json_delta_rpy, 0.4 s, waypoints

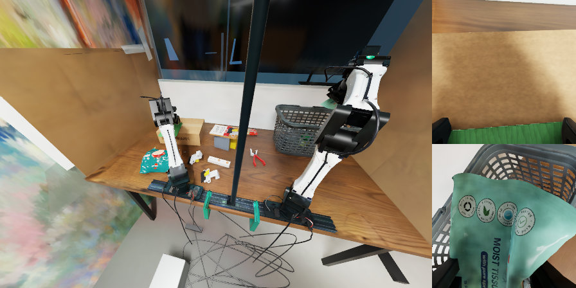R 403 -433 413, 67 -39 -63, -71 -57 -41, 52. L 506 547 129, 66 10 -75, 11 -99 -4, 89. Camera -296 9 621, 76 17 -63, 22 -98 0

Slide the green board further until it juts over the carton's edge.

{"right": {"position": {"x": 52.1, "y": 31.0, "z": -23.5}, "rotation": {"roll": -3.5, "pitch": 4.1, "yaw": 14.2}, "grip": 0.12}, "left": {"position": {"x": -9.8, "y": -1.9, "z": -13.8}, "rotation": {"roll": -2.3, "pitch": 1.5, "yaw": -0.6}, "grip": 0.82}}
